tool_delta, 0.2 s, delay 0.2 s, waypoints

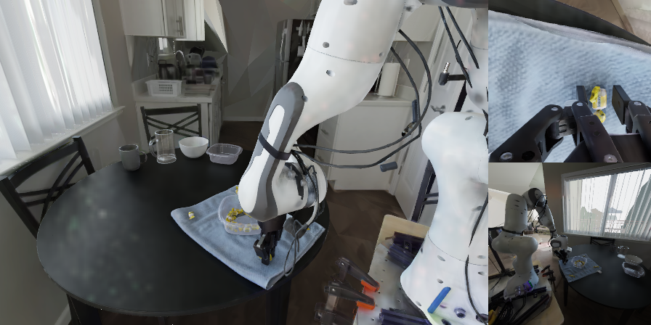R 75 522 533, 0 100 0, -52 0 -85, 28. Camera 548, 1 41 91, 100 -2 0

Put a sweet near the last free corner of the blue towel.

R500501500500500500472
